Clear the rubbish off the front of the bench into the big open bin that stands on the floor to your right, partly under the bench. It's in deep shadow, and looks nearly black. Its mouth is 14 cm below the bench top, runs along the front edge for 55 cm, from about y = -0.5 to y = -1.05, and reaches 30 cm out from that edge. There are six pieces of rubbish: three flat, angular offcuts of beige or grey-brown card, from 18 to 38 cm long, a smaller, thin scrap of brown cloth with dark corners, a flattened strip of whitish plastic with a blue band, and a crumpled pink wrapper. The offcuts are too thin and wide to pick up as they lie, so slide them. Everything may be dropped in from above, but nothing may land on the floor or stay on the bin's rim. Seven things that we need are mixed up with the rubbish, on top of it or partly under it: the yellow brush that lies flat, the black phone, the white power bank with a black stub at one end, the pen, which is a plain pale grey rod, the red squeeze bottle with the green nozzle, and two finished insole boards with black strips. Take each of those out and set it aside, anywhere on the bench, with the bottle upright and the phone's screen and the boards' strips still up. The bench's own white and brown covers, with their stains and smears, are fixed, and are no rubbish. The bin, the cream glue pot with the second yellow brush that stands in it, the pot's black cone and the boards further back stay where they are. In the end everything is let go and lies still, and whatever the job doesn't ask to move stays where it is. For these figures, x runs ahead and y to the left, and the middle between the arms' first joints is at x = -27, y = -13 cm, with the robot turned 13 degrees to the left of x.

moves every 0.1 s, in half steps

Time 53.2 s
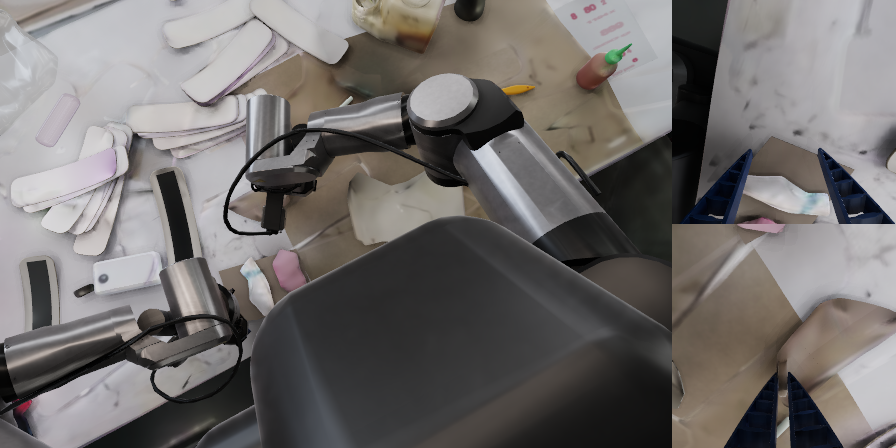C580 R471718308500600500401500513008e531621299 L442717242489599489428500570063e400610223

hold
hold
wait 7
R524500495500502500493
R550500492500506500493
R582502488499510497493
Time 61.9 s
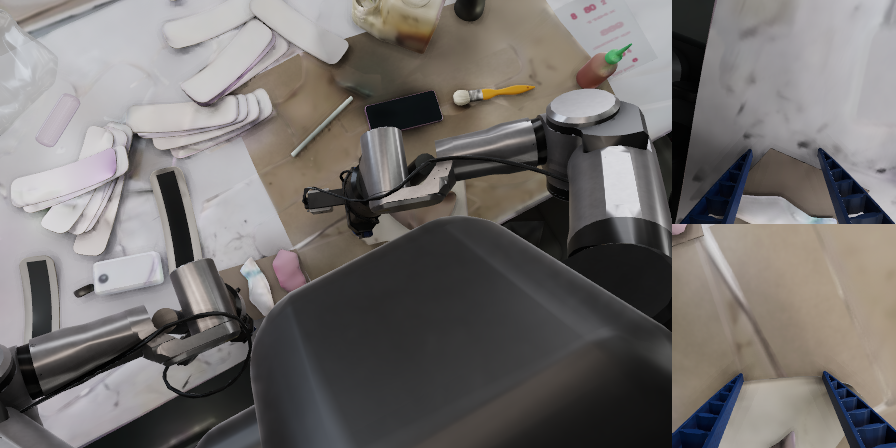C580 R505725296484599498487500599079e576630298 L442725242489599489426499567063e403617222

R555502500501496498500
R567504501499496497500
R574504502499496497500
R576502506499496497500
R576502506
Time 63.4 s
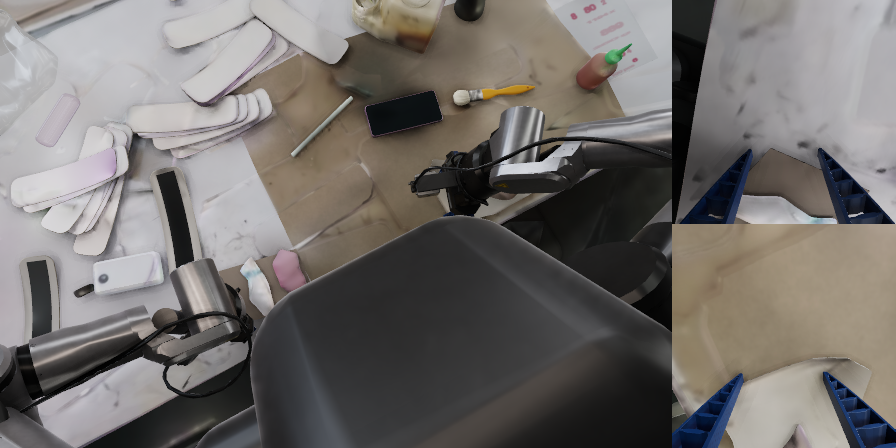C580 R557725304484599498487499599079e608606289 L442725242489599489426499567063e403617222

R578502511499506497500
R578500511499506497500
R580500512499506497500
R578502511499506497500
R578502511501506498500
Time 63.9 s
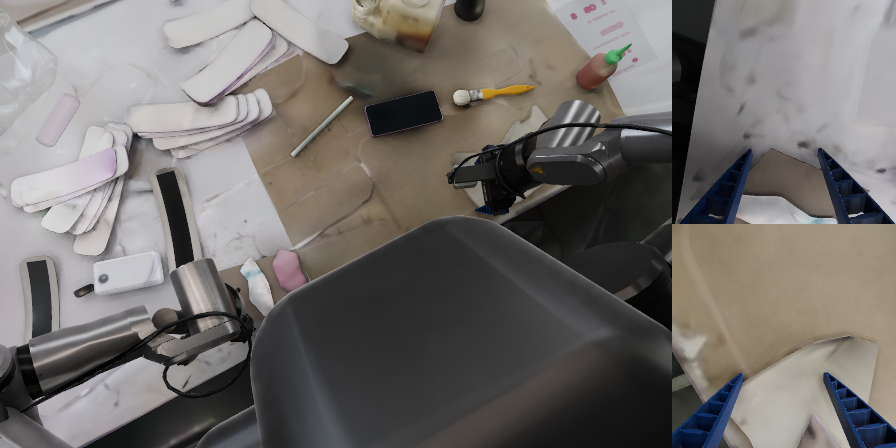C580 R574725307483599498491500600080e612599286 L442725242489599489426499567063e403617222

R577500508501506498500
R582500508500506496500
R580500507499506497500
R577500508
R577500508501506498500
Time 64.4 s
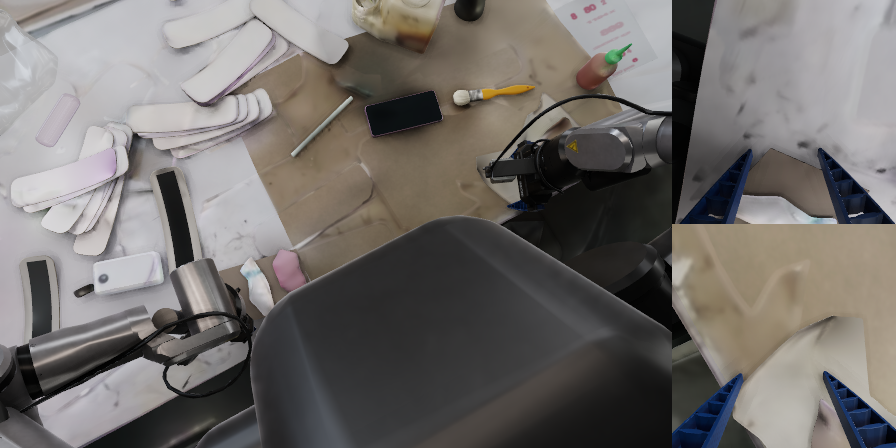C580 R592725309483599499494500600080e614596283 L442725242489599489426499567063e403617222

R577502508501506498500
R581502505499506497500
R575502503499506497500
R574502502
R574500500
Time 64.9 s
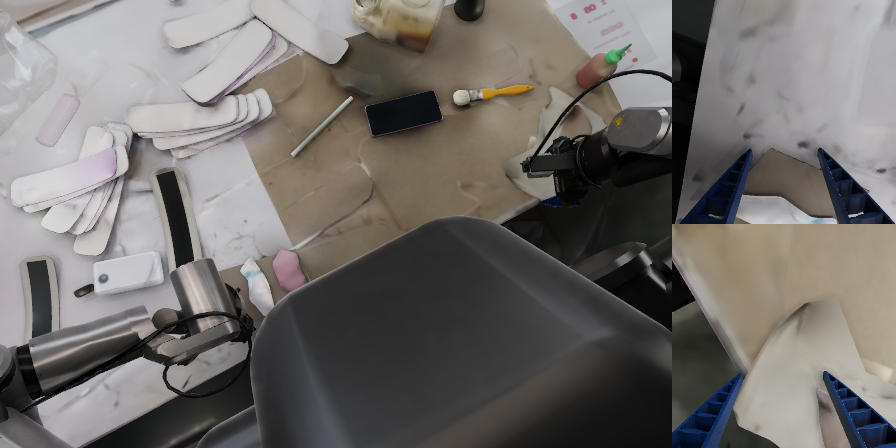C580 R611725311484599499496500600081e617597279 L442725242489599489426499567063e403617222

R574500500500506500500
R562490499
R551480499
R533456499
R522440501
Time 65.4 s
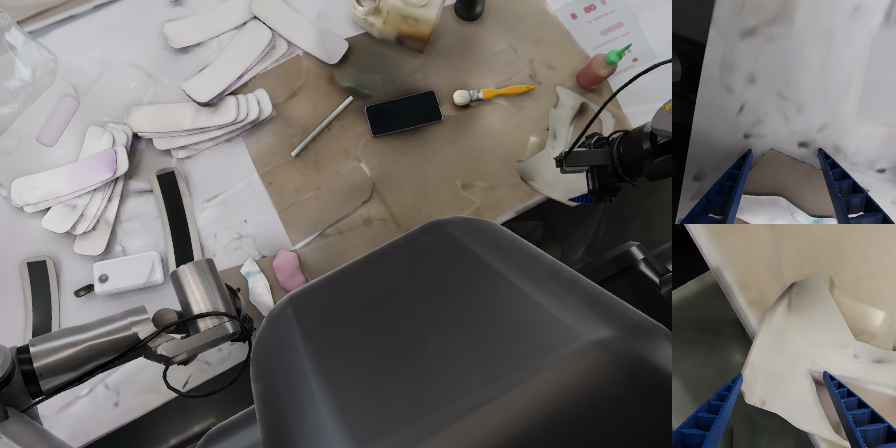C580 R622721311484599500499500600081e618596277 L442725242489599489426499567063e403617222

R509460500
R503488497
hold
hold
hold
R494500513500500500460 L500500500
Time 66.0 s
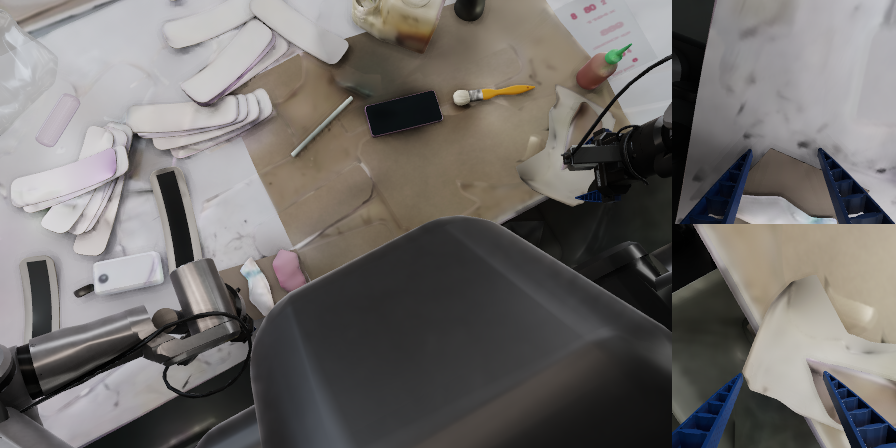C580 R623716311484599500499500600074e618592277 L442725242489599489426499567063e403617222

R490500528500500500460 L500498500
R484500545501502498460 L508498508
R481500553503504499460 L515498515
R475502566505504498465 L518498523
R475504570504506495483 L515498524
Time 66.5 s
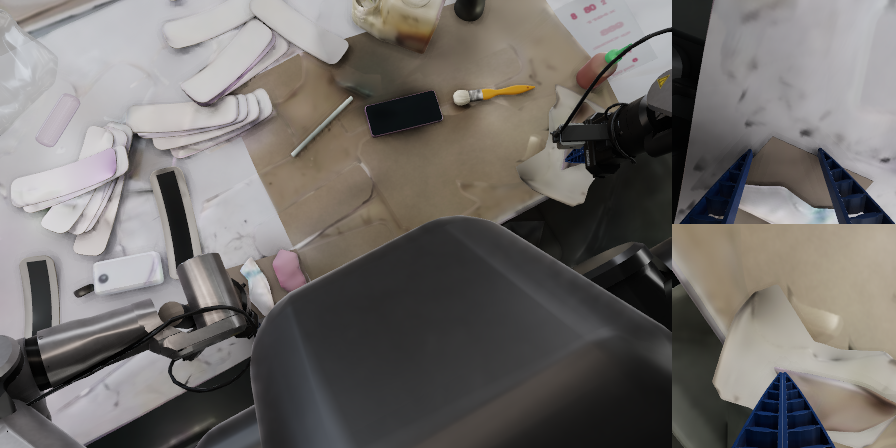C580 R620716323487599501502499600000e616596280 L445725244489599488426500567063e404618225

R471504575508516492500 L516500529501504498500
R471506575511522490500 L519500535501510498500
R474508563510520491500 L522498538500510500500
R475508552510518493500 L528498541502510501500
R483506543508516492500 L527498538502510501500
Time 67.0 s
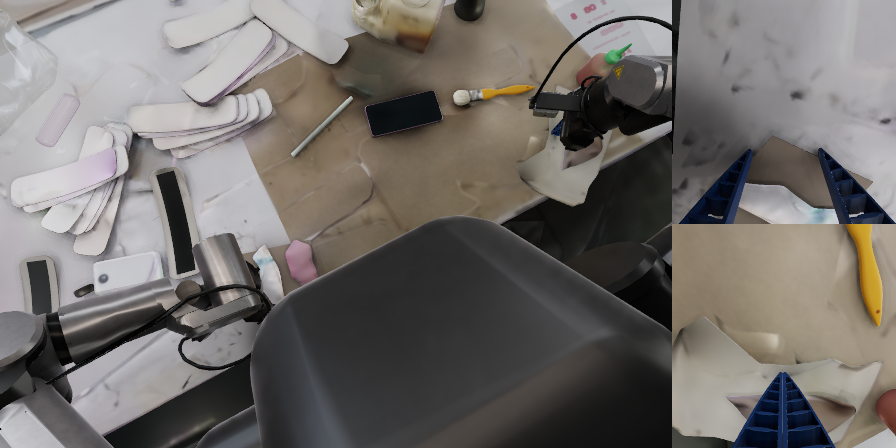C580 R615718338497599510521491597000e612600285 L450725251488599489431500573064e409620231

R483504534507512494500 L526498536501510498500
R489502519503506497500 L525498537501508498500
R495500506 L528498536502508501500
R499500502 L528498536502510501500
L530500535500510500500e529492537
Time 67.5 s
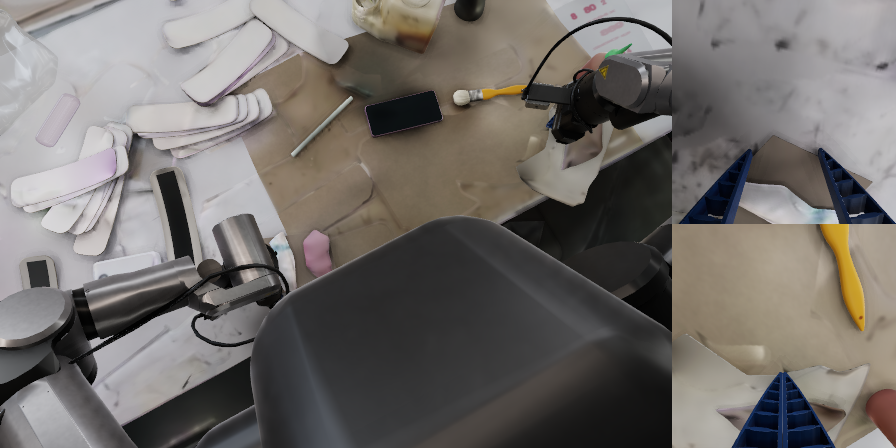C580 R613718342499599512525488596000e611600287 L457725259488599490437500578064e415621238

L528500535500508500500e532490536
L528500535502510501500
L529500533503510499500
L532498532501510498500
L534498533500510500500
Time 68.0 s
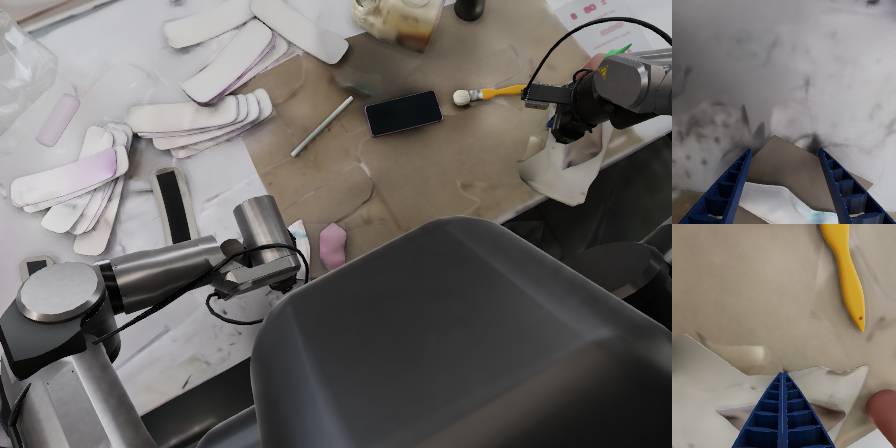C580 R613718342499599512525488596000e611600287 L464725267487599491444500583065e423621245

L534498533502508501500
L532498532503508499500
L533498530501510498500
L537498530501510498500e541492527
L535498529500508500500e541490527
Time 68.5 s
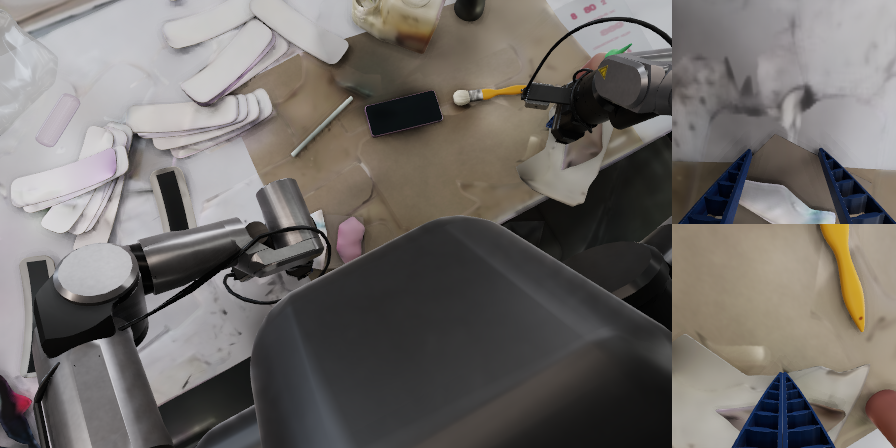C580 R613718342499599512525488596000e611600287 L473724274487599492450501587065e431621250

L528498526502508501500
L523498521502506501500
L514500513
L506500507
hold
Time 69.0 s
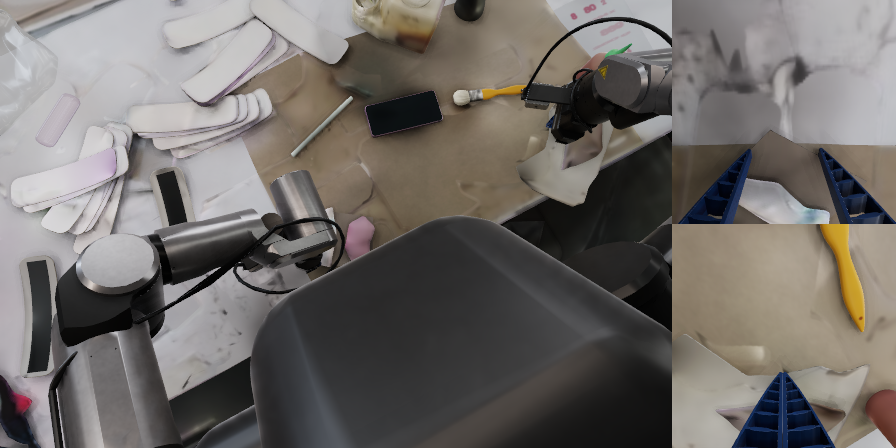C580 R613718342499599512525488596000e611601287 L476724277486599493453500588065e436620253

hold
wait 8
R500514500 L500474500
R501528498 L500450500
R499532497 L475422493501498498536
R501530498 L448408484501494498536
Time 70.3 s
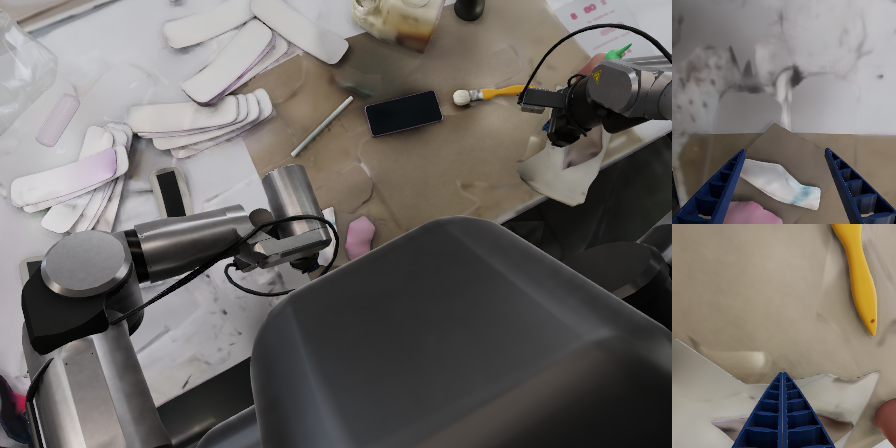C580 R614723341499599512525488596000e610605287 L473713276487599493453500588086e429613251

R500518500 L411424474503486497523e404424466
R500508500 L393446465504484495506e395430440
R501504503 L375458457503482497500
R500504500 L380458455502482495500
R498504499 L381460453502482495500
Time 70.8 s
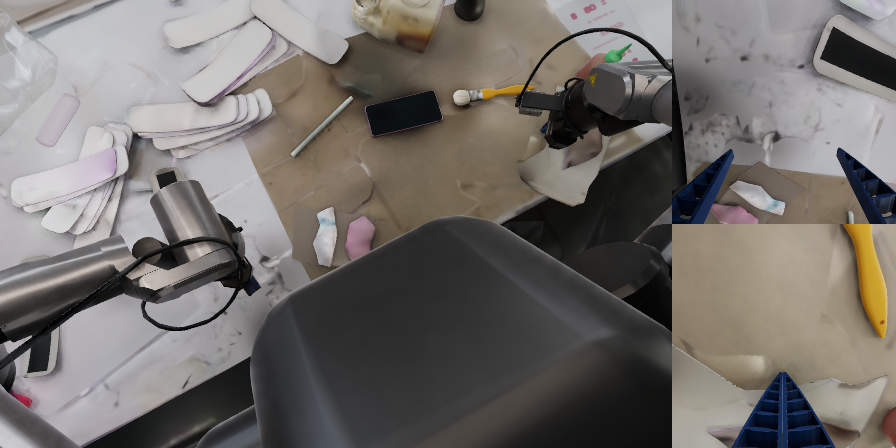C580 R614725341499599512525488596000e609607288 L445699267492600496441499580100e405597234

R500504500 L382458456505480494500
L382458454505480494500
L382460454502480495500
L388462457502482495500e474468386
L392462463504482495500e484472394
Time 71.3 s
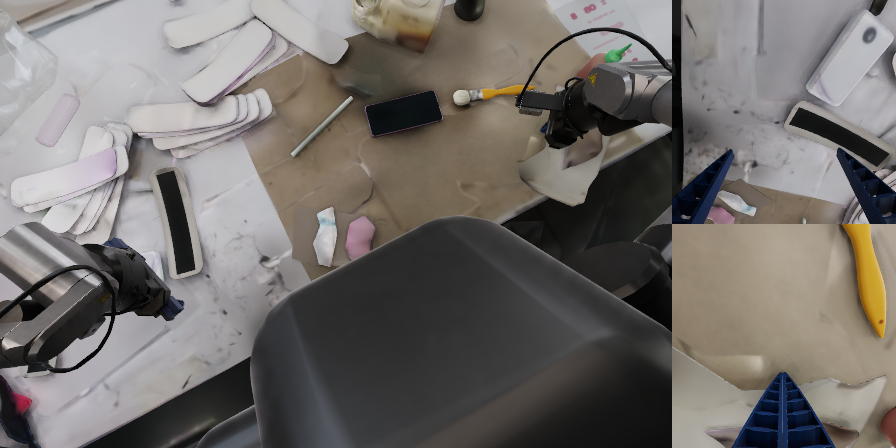C580 R614725342499599512525488596000e609607288 L416688257498600499430499571100e393585206

L418472468502484496500
L443480477501488498500
L473492488
L490498493
L502502496
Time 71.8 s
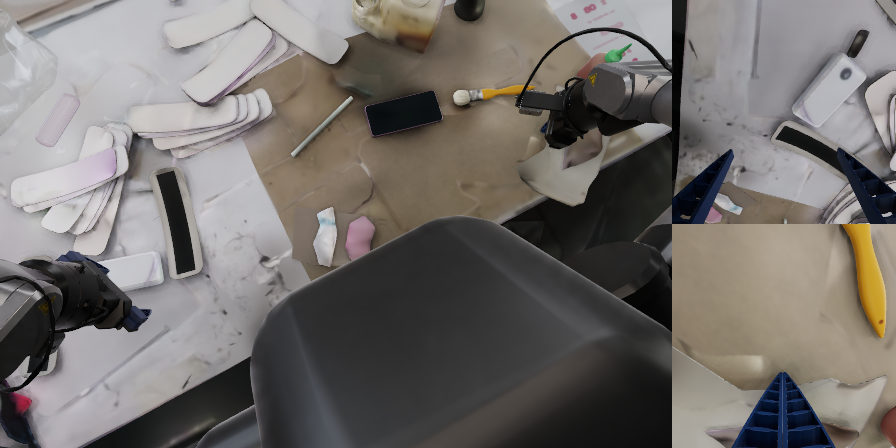C580 R614725342499599513525488596000e609607287 L406685254500600500425500566100e392582196

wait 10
R498500499
R498498499
R508498492
R518498488
R526498485
R528498486
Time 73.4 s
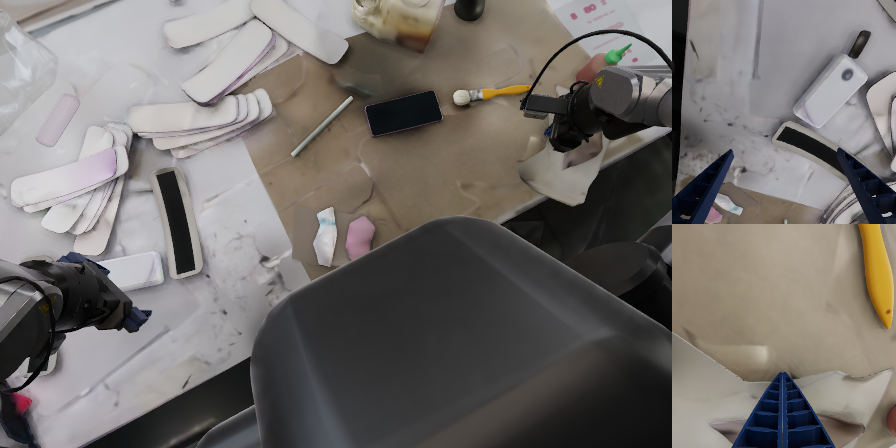C580 R616725340498599512524488596000e610607286 L406685253500600500425500566100e392582196

R531498483
R536498483
R537498481
R537498481
R538498480
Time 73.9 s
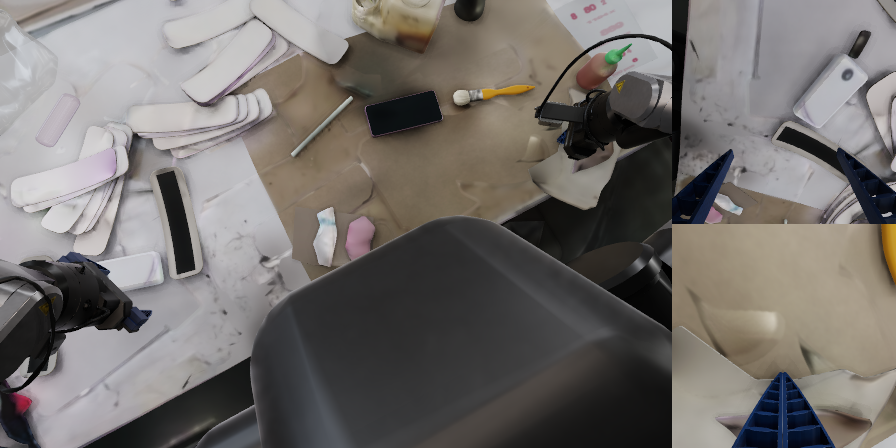C580 R623725335498599512524488596000e612606283 L406685253500600500425500566100e392582196

R539498480
R537498481
R537498481
R534500482
R534500482
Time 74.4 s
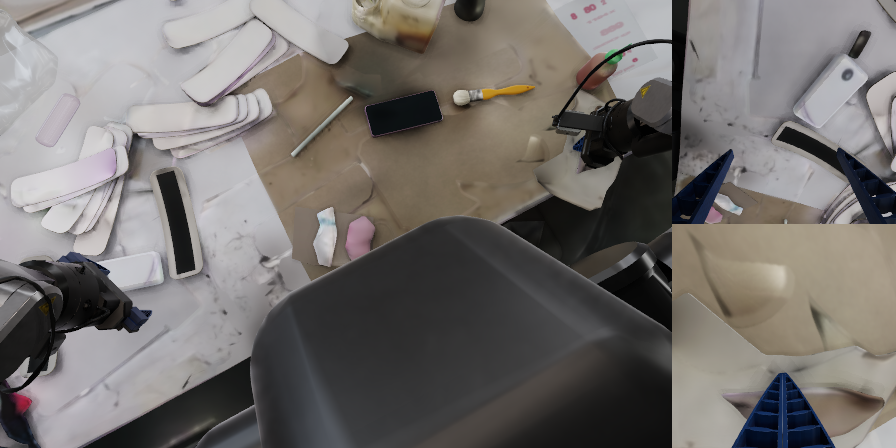C580 R631725331498599513524488596000e614607280 L406685253500600500425500566100e392582196

R535500481
R536500479
R535500481
R535500481
R536500479
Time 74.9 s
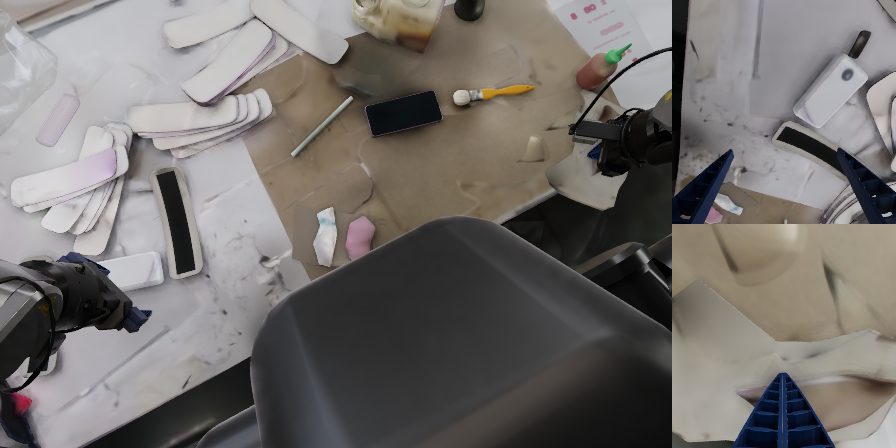C580 R639725326498599513524488596000e616609277 L406685253500600500425500566100e392582196

R536500479
R538500478
R540502474
R536490472
R528478477
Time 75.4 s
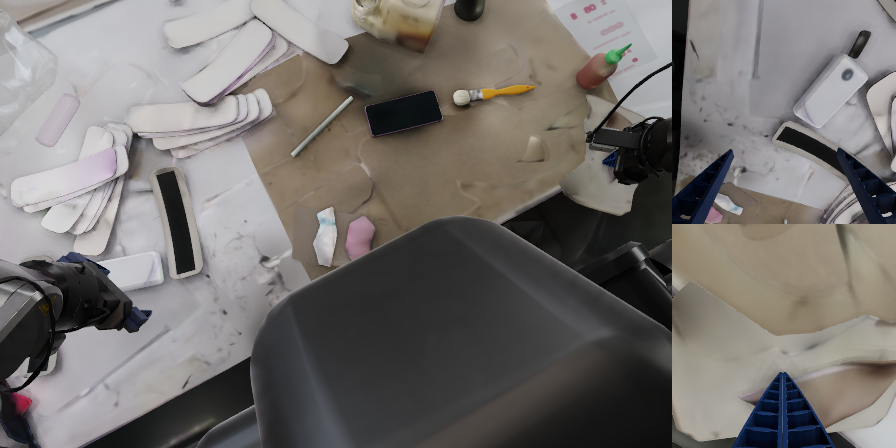C580 R647724322498599513525488596000e617609275 L406685253500600500425500566100e392582196

R522456486
R512438497
R509456500
R505484498
hold
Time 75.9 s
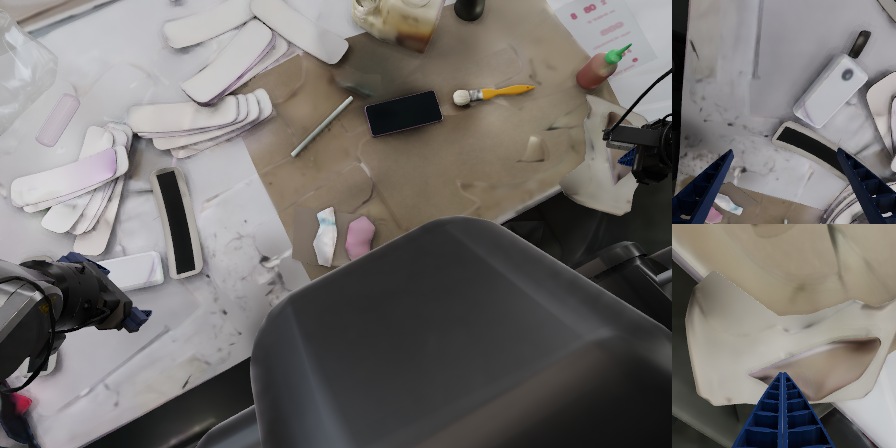C580 R649716320499599512525489596000e620601273 L406685253500600500425500566100e392582196

R500498504
R502498505
R502498505
hold
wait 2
R485502513501500498500
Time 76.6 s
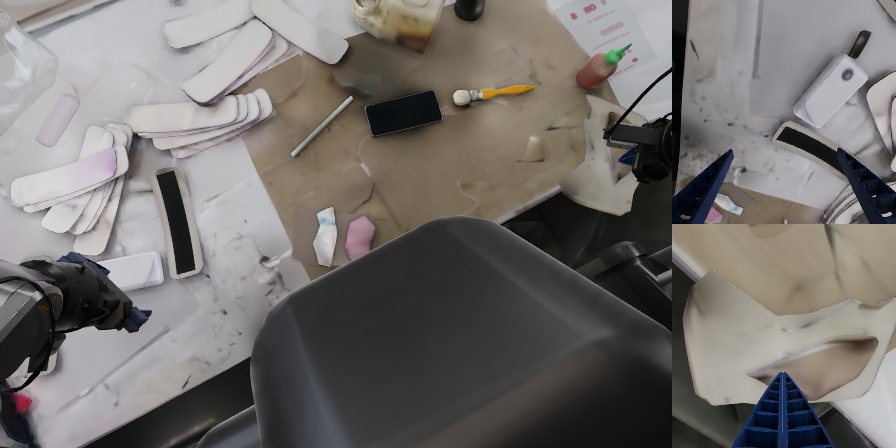C580 R649716321499599512525488596000e619601274 L406685253500600500425500566100e392582196

R472504525
R449508545505500498500
R436512559506500496500
R434520556
R445526550505496498500
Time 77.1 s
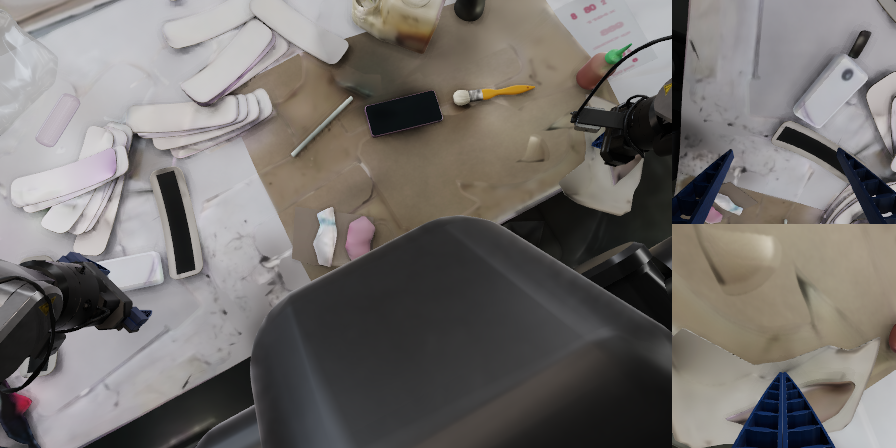C580 R637720332502599515525485596000e616602279 L406685253500600500425500566100e392582196

R469532526
R485532509
R500522500
R500510500
R502504501
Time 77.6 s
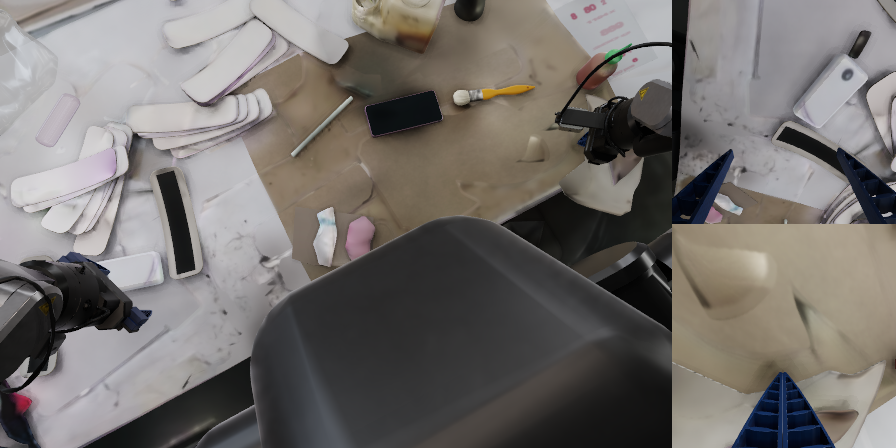C580 R634725334502599517524483596000e614607280 L406685253500600500425500566100e392582196

R501504498
R501504498
R500504500
hold
hold
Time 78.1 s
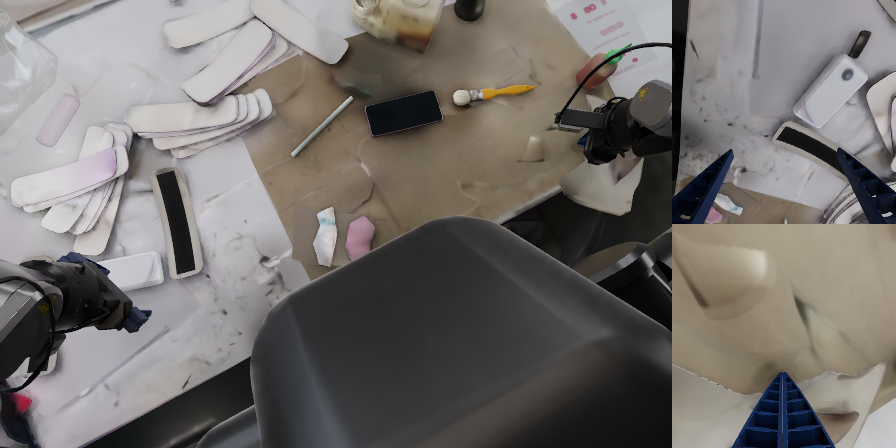C580 R634725334503599517524483596000e614608280 L406685253500600500425500566100e392582196

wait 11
R499504497
R499504497
R499504497
R499504497
R497504497
R497504497
R497504497
R497504497
R497504497
R497504497
R497504497
R497504497
R498504495
R498504495
R497504497
R497502497
R497500497
R506500492
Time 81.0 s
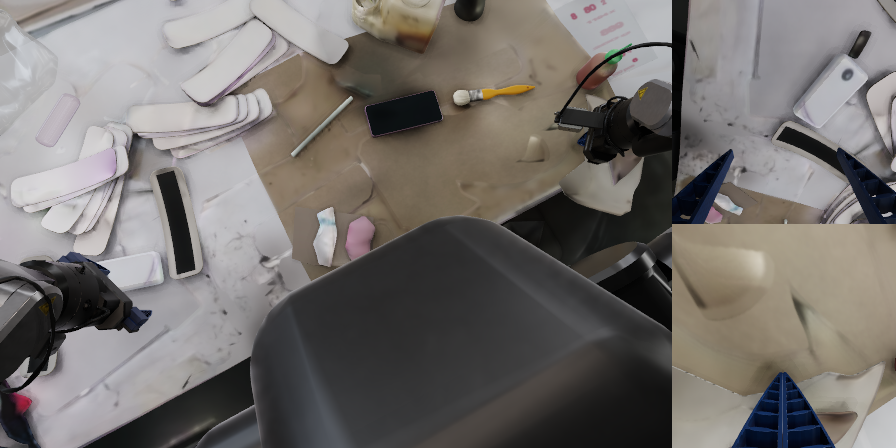C580 R634725335503599517524483596000e614608280 L406685253500600500425500566100e392582196

R517502486
R527502484
R527502484
R527502484
R530502483
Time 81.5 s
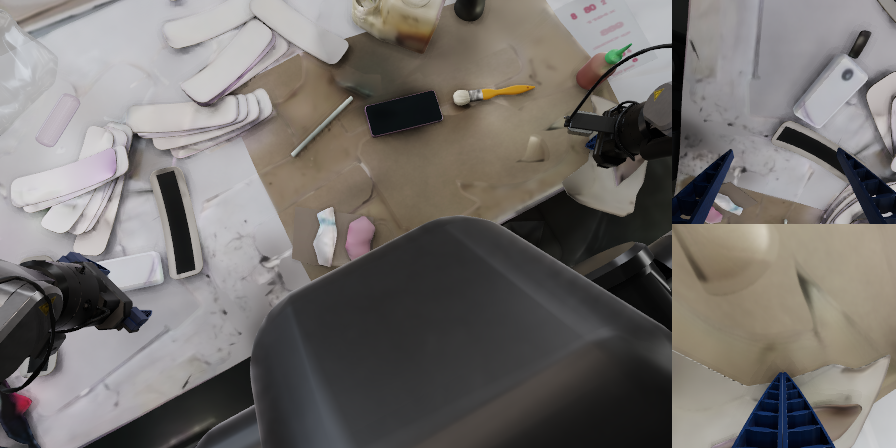C580 R639725332502598517524483596000e615609278 L406685253500600500425500566100e392582196

R530502481
R530502481
R530500481
R530500481
R500500500
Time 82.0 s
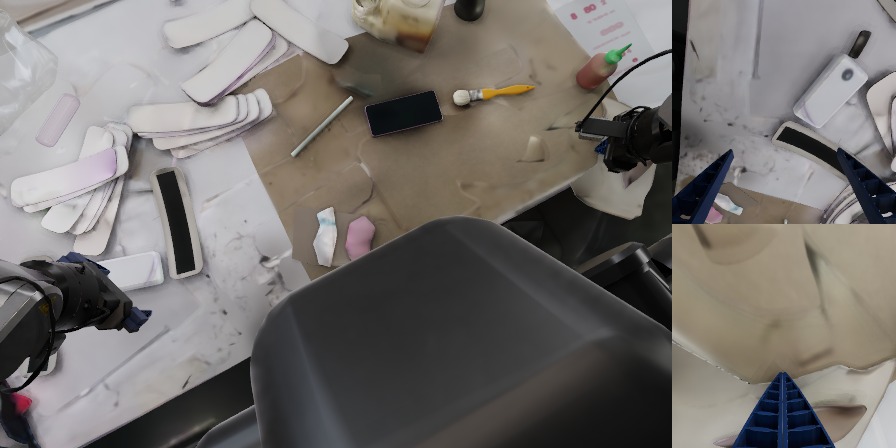C580 R644725330502599517524483596000e615611277 L406685253500600500425500566100e392582196

R500500500500500500500
R489500504501494503500
R488500508501494503500
R488500508
R491500505
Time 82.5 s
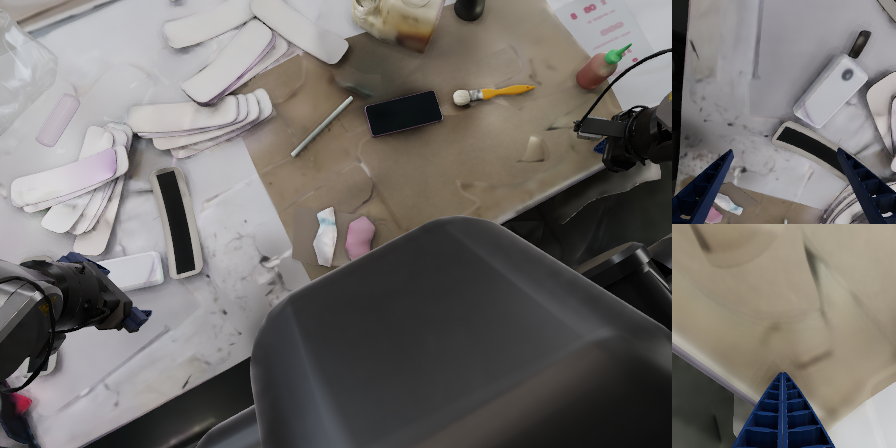C580 R643725330502599517523483596000e615611277 L406685253500600500425500566100e392582196

hold
hold
hold
hold
hold
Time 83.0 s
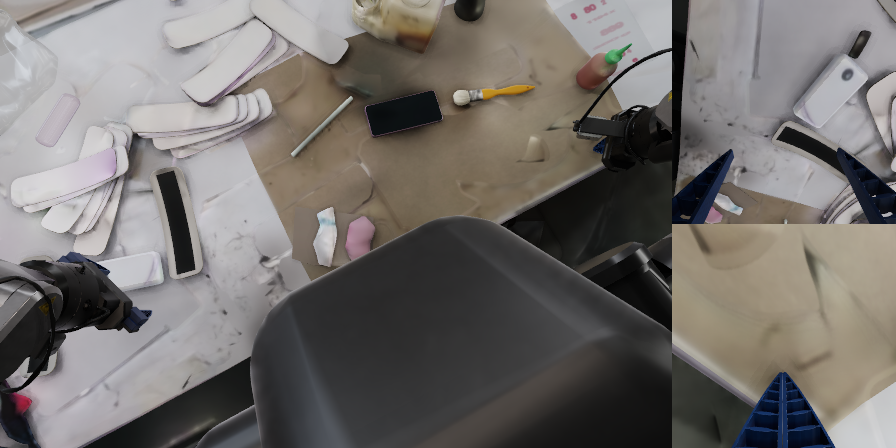C580 R642725330502599517523483596000e615611277 L406685253500600500425500566100e392582196

hold
hold
hold
hold
R500486500500500500540
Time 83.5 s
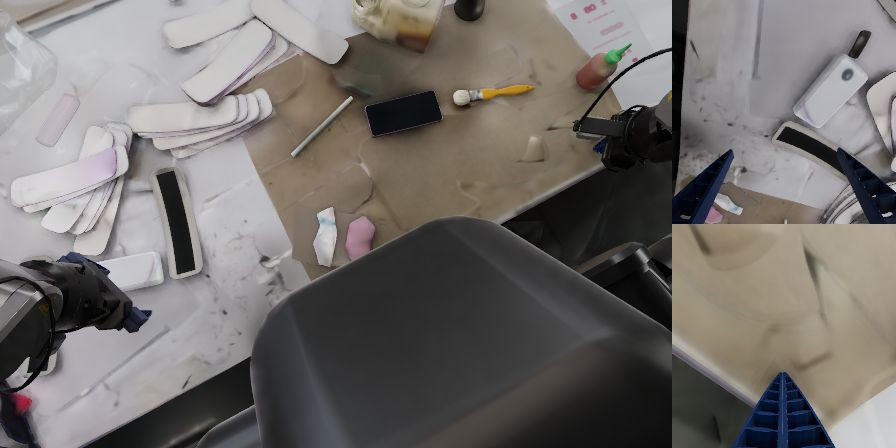C580 R642725330501599517523483596005e615609277 L406685253500600500425500566100e392582196

R498472499500500500540
R496440498501500498540
R486416496501498498533
R439430495496492498520
R394456492492488499508
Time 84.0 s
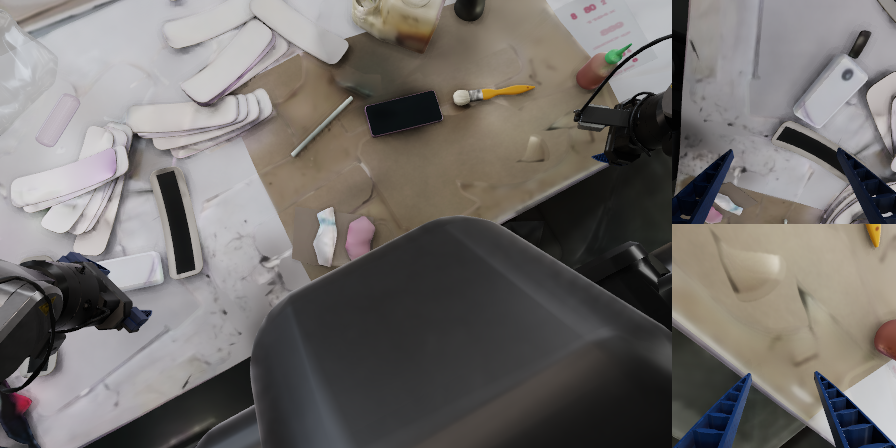C580 R632712329501599515522485596063e618592278 L406685253500600500425500566100e392582196

R360480495492484503500
R356490504494482504500
R352496504494482504500
R353494507497482503500
R350496503496484505500
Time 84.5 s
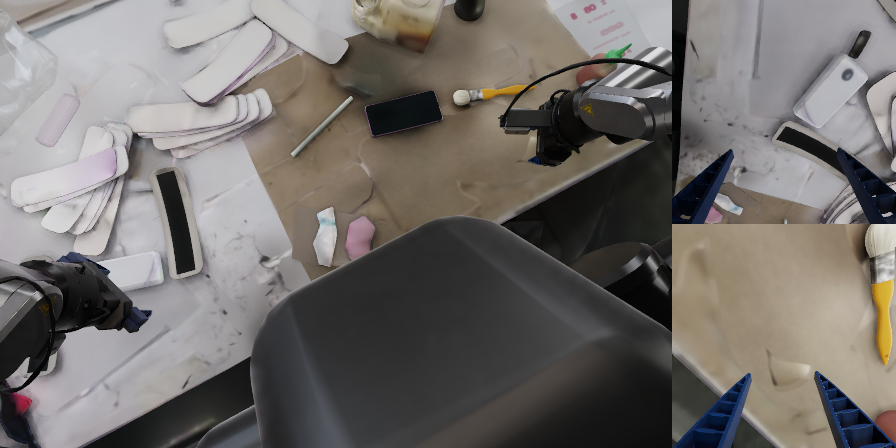C580 R596710327498600508509492599063e614590284 L406685253500600500425500566100e392582196

R351496499494484504500
R349494494496484505500
R349494490498484505500
R352496478496484505500e468570523
R353496472498484505500e459574523
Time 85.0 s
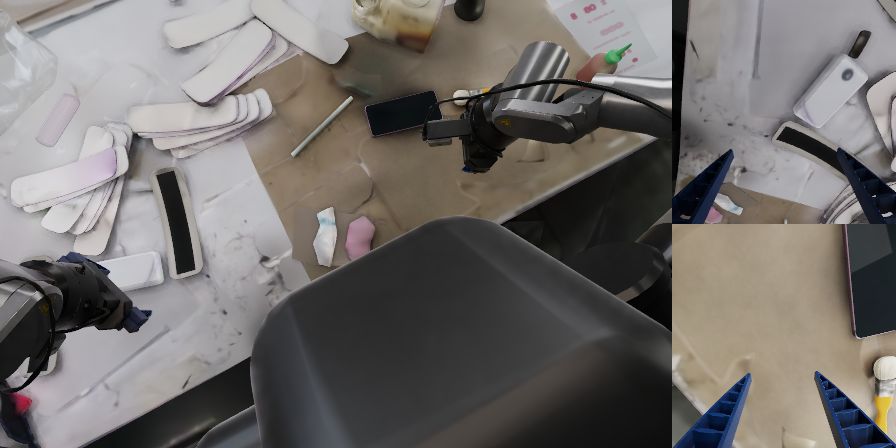C580 R559710322495600502496498600063e607604290 L406685253500600500425500566100e392582196

R354496464497484507500
R359496457497484507500
R363496448498486505500
R367496441498486505500
R370496433499484506500
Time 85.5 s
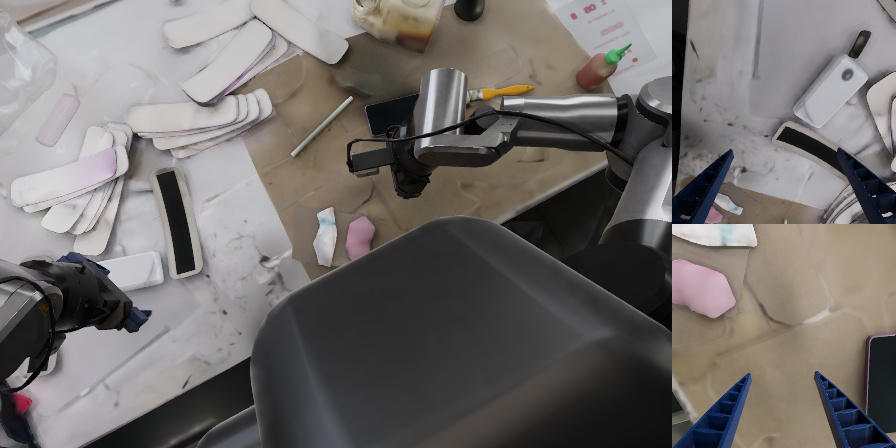C580 R528710310491600498485500599063e593619296 L406685253500600500425500566100e392582196

R373498430500484504500
R374498424499484506500
R374498424499486506500
R378498424500486504500e388520516
R377498423499484506500e380506514
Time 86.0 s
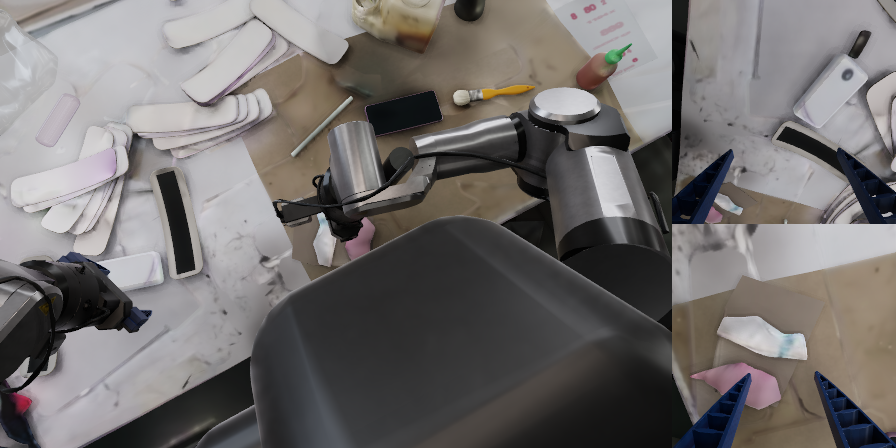C580 R496710290487599496473500596063e568631299 L406685253500600500425500566100e392582196

R383506433500484504500
R387514434501488503500
R418522453
R444526468e436494491
R476520489e468486503
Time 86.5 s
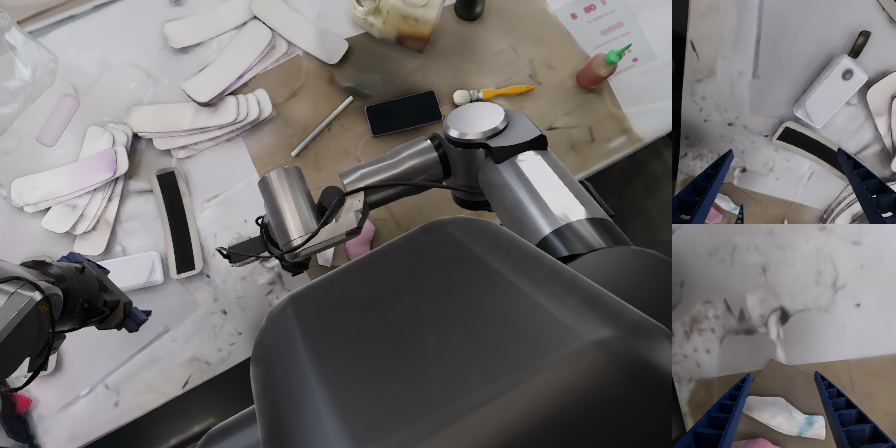C580 R471714275484599495465500594063e544634296 L406685253500600500425500566100e392582196

R494506504
R504502506
R502502505
R502502505
R502502505
R500500504
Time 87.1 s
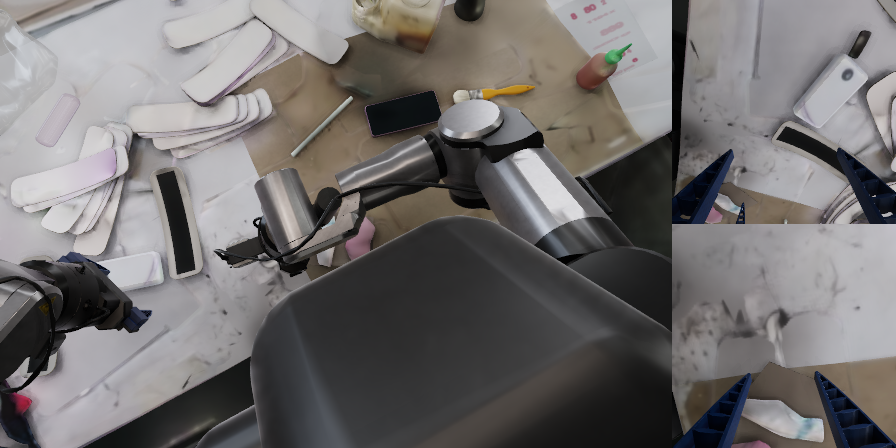C580 R471714275485599495464499593063e542633296 L406685253500600500425500566100e392582196

R501500503
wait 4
R496504498e503510493
R493512497499498502500e510534474
R495526491498496504500e516558450
R507536490496500500500e522566435
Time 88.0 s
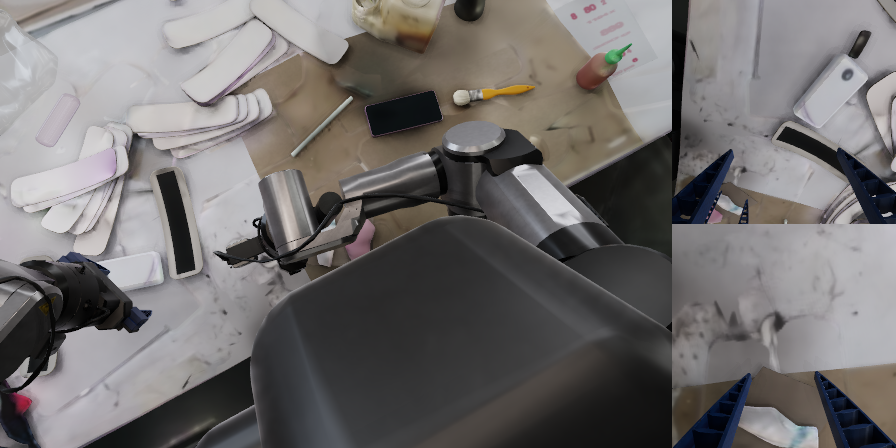C580 R470716276483598496462497592063e544638291 L406685253500600500425500566100e392582196

R518538488495504496500e518560436
R517528490495506496500e512540453
R510514491e506518476
R503504497
hold
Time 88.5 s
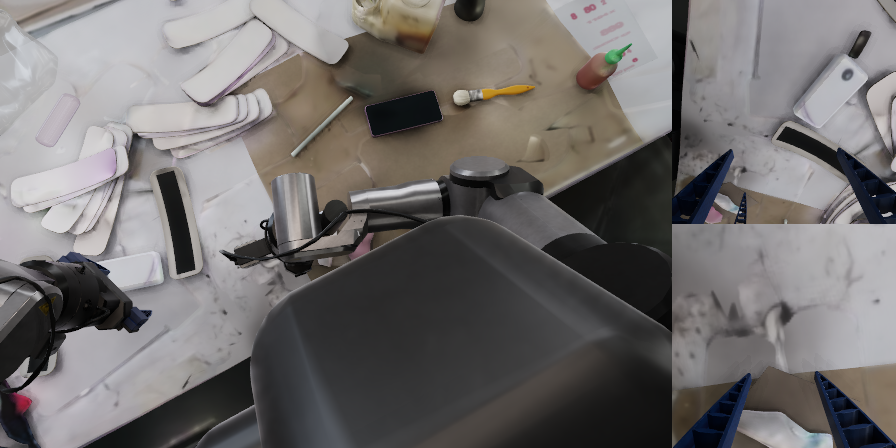C580 R473721275485599494464500593063e547647282 L406685253500600500425500566100e392582196

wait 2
R501512498
R500522500
R501518498e495486517
R501510498e492480527
R501504507
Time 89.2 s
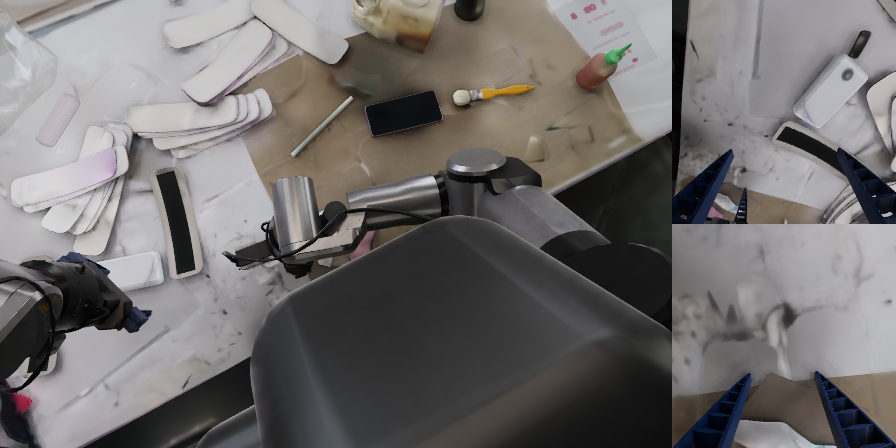C580 R473725275485599494464500593063e546645285 L406685253500600500425500566100e392582196

R502504505
R502504501
R502504501e492480523
Re492480523
R505504504
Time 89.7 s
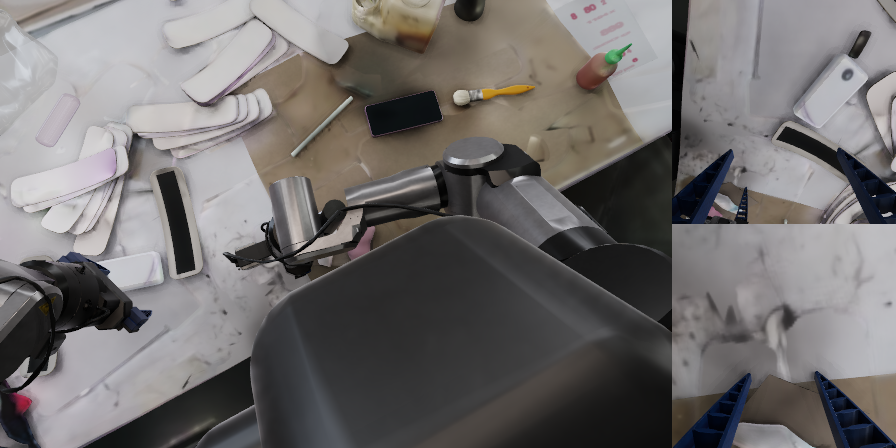C580 R472725274484599494464500593063e545642288 L406685253500600500425500566100e392582196

R505504504
R505504504
R505504502
R505504502
R505504502
R505504502
R505504502
R505504502
R505504502
R505504502
R505504502
R505502502
R505500502
R515500507
R523500508e514482524
R527500508e517480525
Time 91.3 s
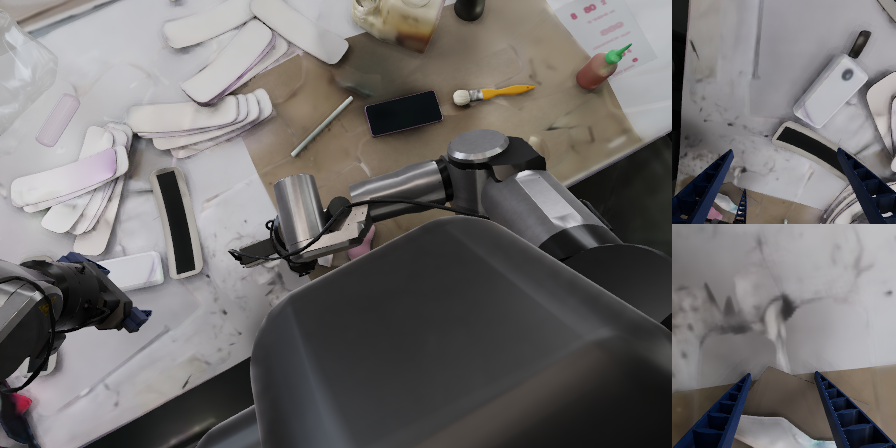C580 R474725275485599494465500594064e547641289 L406685253500600500425500566100e392582196

R529502513
R536502514
R542500514
R555500518e547480523
R565500522e555476524
